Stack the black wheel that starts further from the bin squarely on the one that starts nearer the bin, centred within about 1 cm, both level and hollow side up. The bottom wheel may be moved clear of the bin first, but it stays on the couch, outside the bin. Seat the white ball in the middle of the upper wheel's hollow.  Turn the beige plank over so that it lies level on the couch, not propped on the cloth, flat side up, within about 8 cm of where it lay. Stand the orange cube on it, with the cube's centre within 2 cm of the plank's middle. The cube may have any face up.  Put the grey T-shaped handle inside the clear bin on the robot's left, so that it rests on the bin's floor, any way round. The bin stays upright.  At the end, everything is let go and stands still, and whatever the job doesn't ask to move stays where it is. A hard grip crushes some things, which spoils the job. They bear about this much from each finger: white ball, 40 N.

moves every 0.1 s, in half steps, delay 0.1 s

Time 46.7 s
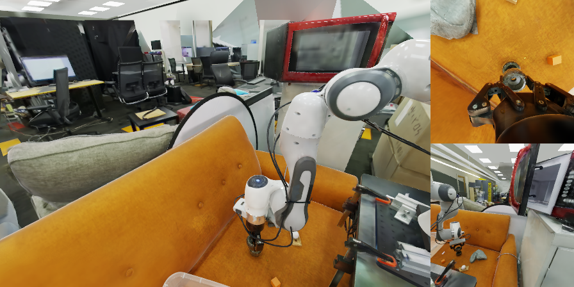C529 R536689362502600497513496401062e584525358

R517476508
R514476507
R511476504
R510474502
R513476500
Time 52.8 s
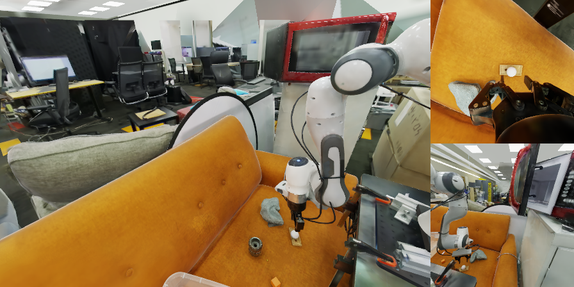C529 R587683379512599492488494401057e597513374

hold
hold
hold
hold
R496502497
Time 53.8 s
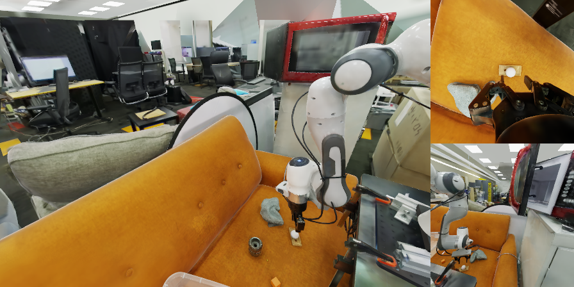C529 R588683378511599491487493401057e597514375

hold
R500516500
R500530500
R503556496
R505576496
R506582495
R505580497
R504562503
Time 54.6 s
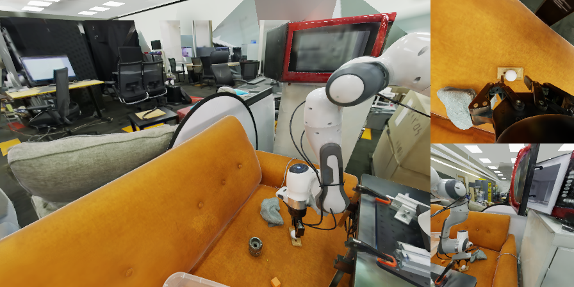C529 R589694376511599490487492401057e597523375

R501544506
R498524510
R499512512
R499504512
R501502511
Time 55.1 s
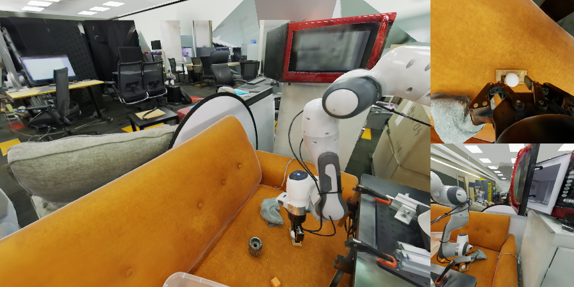C529 R589699376511599490487491401057e597529376

R501500511
R502502508
R503502507504500498468
R503502505502500499468
R502500504502498499470
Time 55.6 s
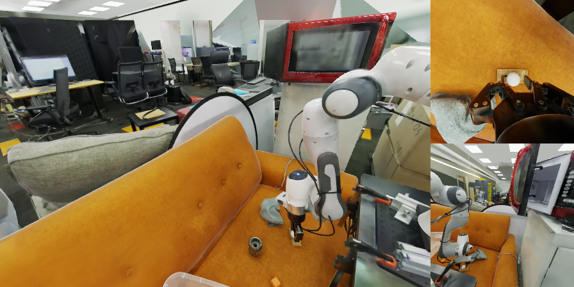C529 R589699377511599491486493401046e596530375

R501500502502498499479
R501500502500498500488
R501500502500500500491
R500500500500500500491
R502500499500500500491
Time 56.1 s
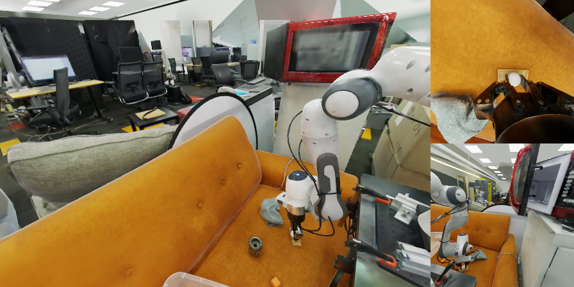C529 R589699377511599492486493401035e595528373

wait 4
R497486499
R494470501
R466436494501490502490
R441404488502482504490
R406384474503470505490
R382374461503460507490
R367386448503452507490
R366400442504448505490
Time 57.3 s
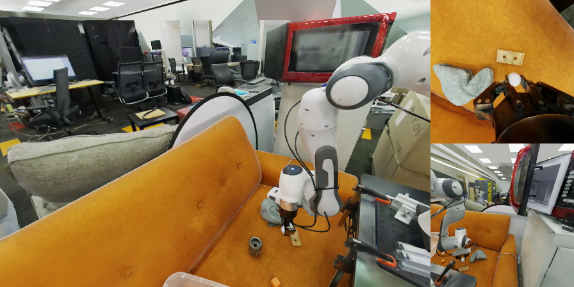C529 R573688375505600496501496400035e591520368

R369424442504448503490
R369444447504450503490
R384468460504456503490
R397488474504462503490
R430502487504474498490
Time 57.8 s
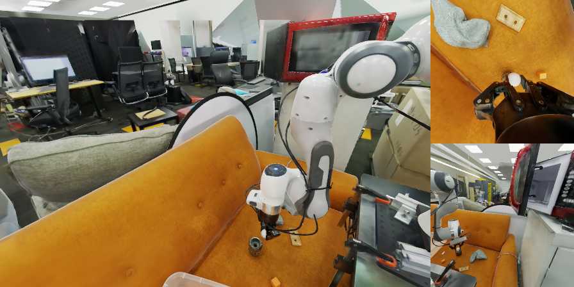C529 R546677364500600499530499405035e585512358

R454514495503484496490
R478516501501490497490
R490514502501494497490
R497508504
R495502504
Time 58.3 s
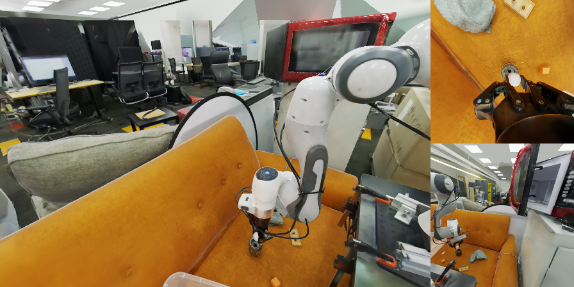C529 R539679362499600500537500407035e584514356

R495498504
R495496504
R498496505
hold
hold
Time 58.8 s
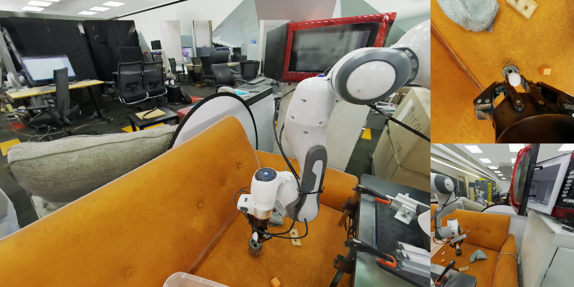C529 R538679363500600501539501408035e584514357

hold
hold
hold
hold
hold
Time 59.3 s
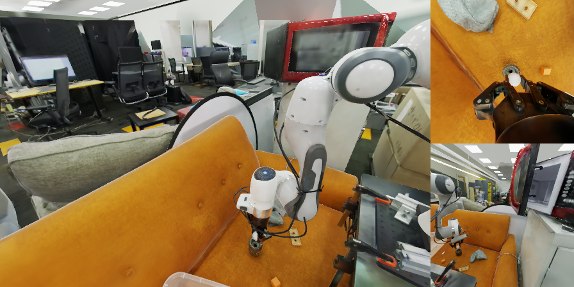C529 R538679363500600500538500408035e584514358

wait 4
R502512499
R502526499
R500542500
R498556501
R495556503
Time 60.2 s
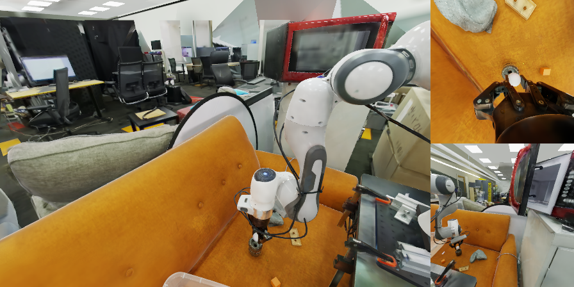C529 R539681362501600500538499408035e584516358

R493550503
R491536504
R490524507
R490516507
R490512507
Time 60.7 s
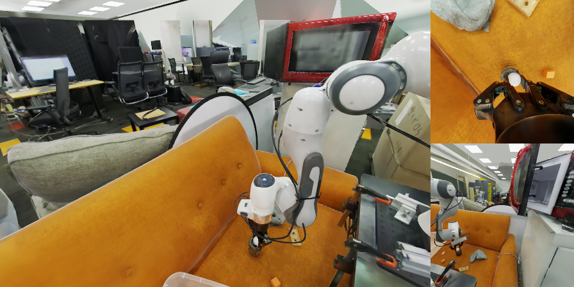C529 R540686362501600499538499407035e584521358

R492512506501498502517
R494512505501498502517
R495512503501498502516
R496508502501498502509
R496506502
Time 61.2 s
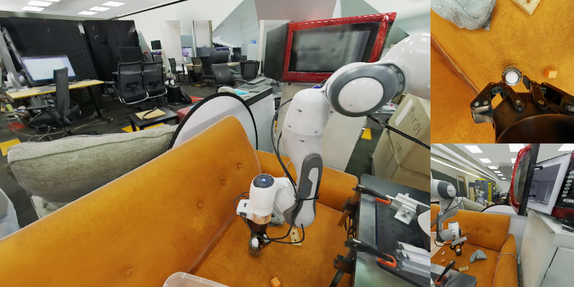C529 R539687363501600499538499407051e584522358

hold
hold
hold
hold
hold
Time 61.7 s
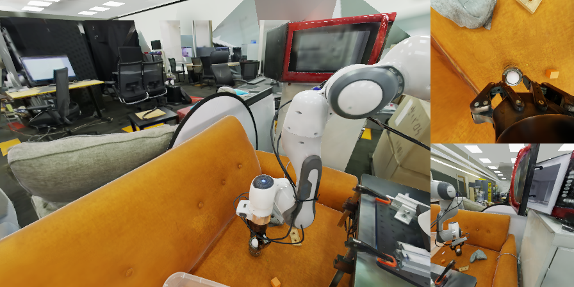C529 R538688363500600500538500408052e583523358

hold
R507480501500502500500
R514464502500504500500
R534450506499526498500
R553436510499550498500
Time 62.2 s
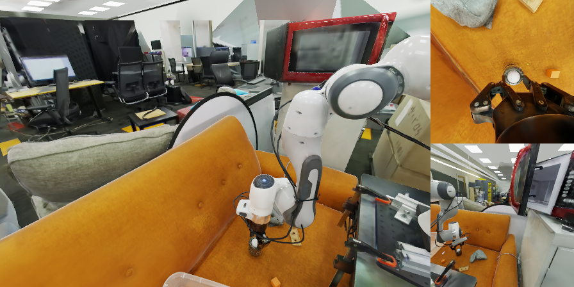C529 R538687363499600500538500407052e583522358

R570436511500570496500
R578442512500580496500
R583450507500586496500
R584458505498588496500
R584466505498588496506
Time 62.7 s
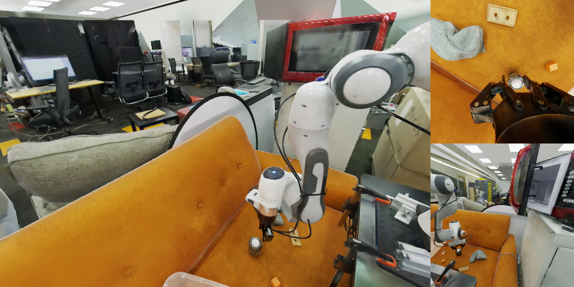C529 R548682368499600501497500400052e584516357

R584472505498588496506
R582476505498590496507
R582478505498590496500
R580482504498590496500
R580484504497590499500
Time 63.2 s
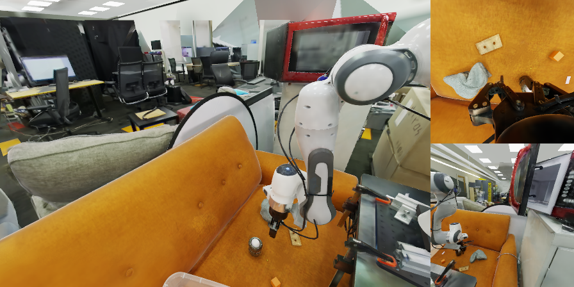C529 R561681371500600502446501416059e585513357

R580486504496590500500
R580490504496590500500
R576496502494590501500
R572502497494592501500
R567508493492590502500
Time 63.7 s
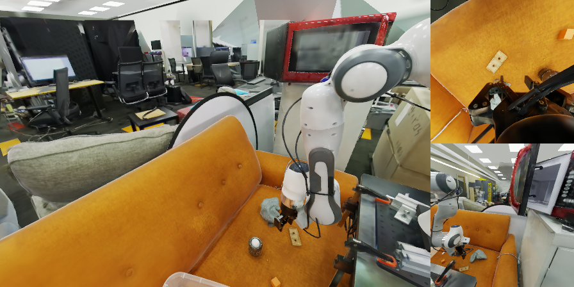C529 R575681376501600503410502456059e587514361

R565514492492590502500
R559518490492582502500
R553520490495574503500
R542522487495554503500
R533524485495538503500
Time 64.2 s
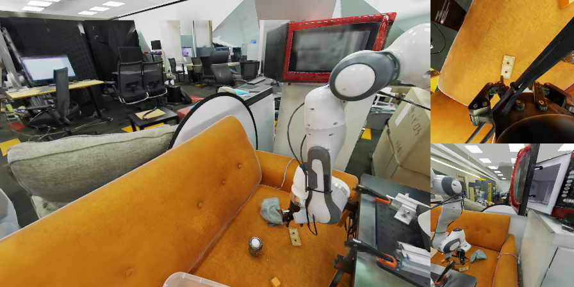C529 R586684379502600502400502503059e592517369

R517518481493524503500
R507510481493516503500
R496504482495512503500
R492502484495510503500
R490500483495510503500
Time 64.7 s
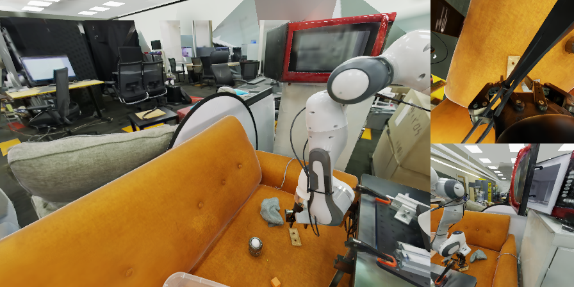C529 R591687379502600502401502512059e594520373

R492500484495510503500
R495500485495508503500
R500500491496506500500
R505500496
R505500496
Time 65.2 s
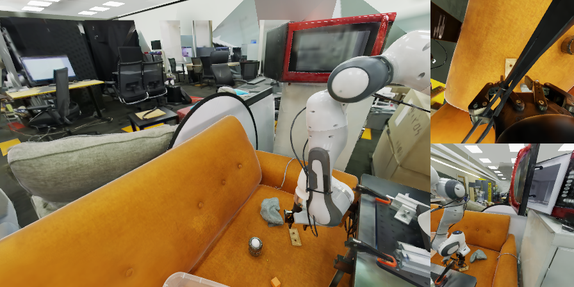C529 R589687377501600500401501517059e595520374

R503500496
R502500495
R502500495
hold
hold
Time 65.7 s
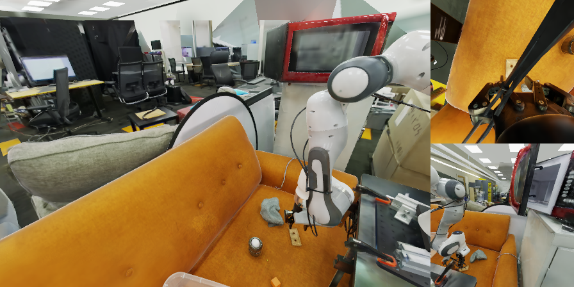C529 R590687377501600499401501517059e596520374

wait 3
R499512503
R496526502
R496552502500498500500
R496576502
R496584502
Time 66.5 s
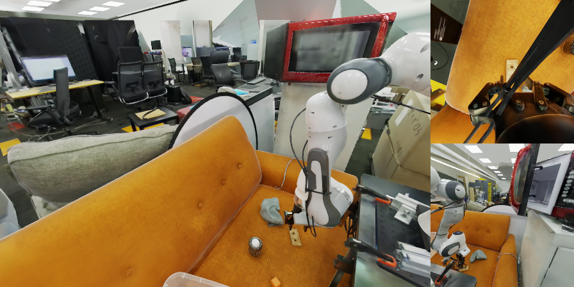C529 R590689377502600498401502517059e595522374

R499584503
R497568504
R496552506
R494534507504496503500
R494520507504494503500
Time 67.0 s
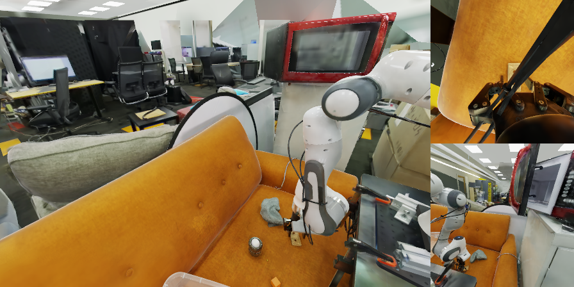C529 R590700376502600498402502518059e595532374

R494512507504494503500
R496510506504494503500
R496508506503494501500
R496508506503494501500
R498508505503494501460
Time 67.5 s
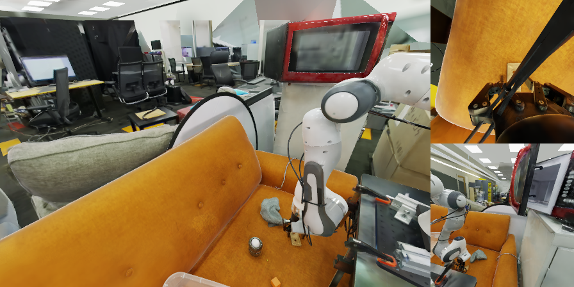C529 R589701376502600498402502518059e595534374

R500506504503496501460
R503504505503498501460
R503502505503498501460
R502500504503498501460
R502500504501500502461
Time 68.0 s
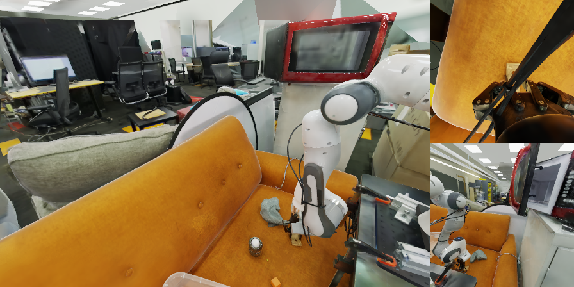C529 R589702376501600499401501516039e595535374

R503500501500500500461
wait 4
R502488499500506500490
R502474499500510500490
R503454501500528500490
R504434500500542500490
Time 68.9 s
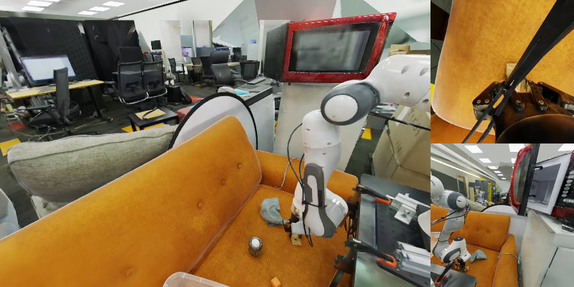C529 R589702377501600500401501517039e595535374

R507448501497548499490
R505468497497548499490
R501486493496540500490
R499500489496532500490
R496500486496522502490
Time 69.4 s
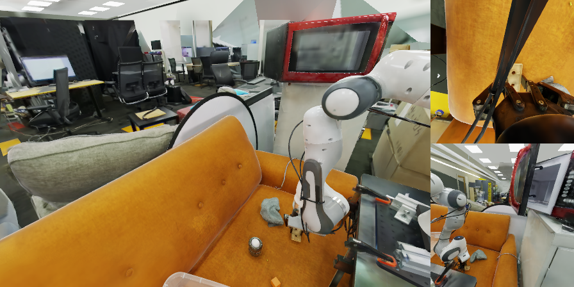C529 R591699379502600502408501539039e596532375

R494500487496514502490
R492498488496510502490
R491498491496508502490
R490496494496508502490
R490496494496508502490
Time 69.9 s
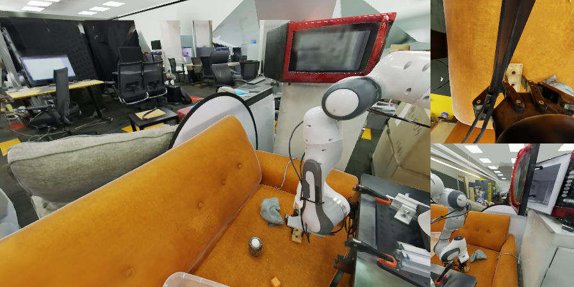C529 R592699378502600501410501543039e596533375

R490496494496506502490
R494496496
R497496499
hold
hold
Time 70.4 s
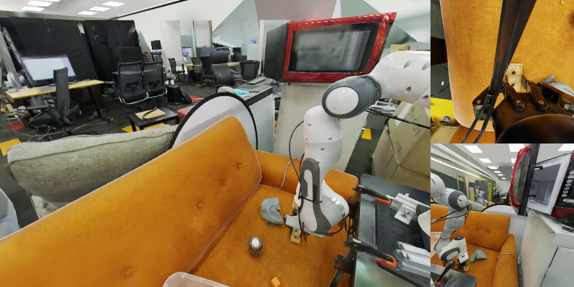C529 R590699378501600500412501547039e597533376

hold
hold
hold
hold
hold
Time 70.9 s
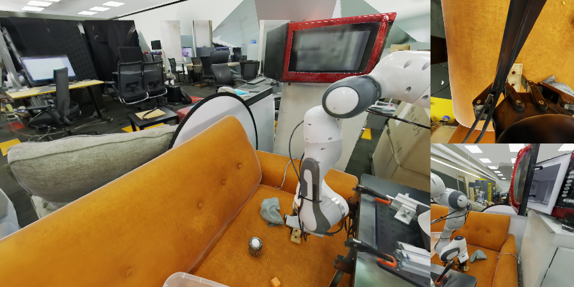C529 R591699378501600499411501546039e597532376

hold
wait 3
R504500498
R504510498
R504518498
R504524498
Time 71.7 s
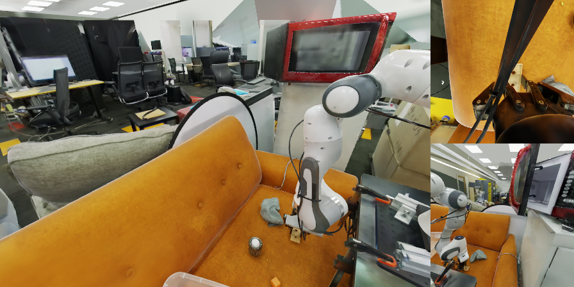C529 R590699378501600499411501546039e597532376

R502528499
R501528502
R501526502
R499522503
R499520503
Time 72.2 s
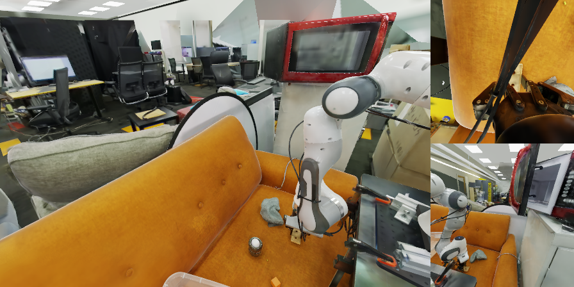C529 R591700377501600498411502546039e597533376

R500520504503500501523
R500520504503500501523
R499518503503500501523
R501514502503500501518
R500508504503500501509
